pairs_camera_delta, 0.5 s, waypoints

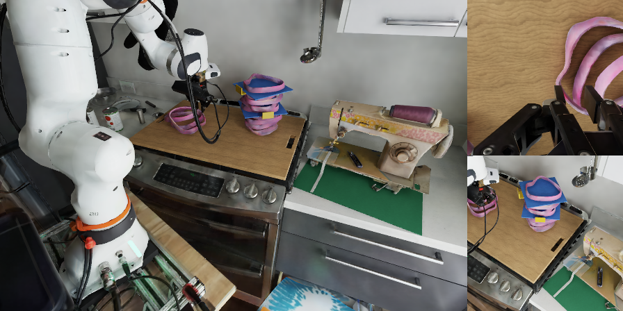R -153 -214 1087, -5 60 80, -92 -35 20, 28. Camera 646, -2 -81 -59

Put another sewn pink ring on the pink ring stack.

position x=-29 y=+57 z=+46 rotation rx=+2.1 ry=+11.2 rz=+1.2 grip=-1
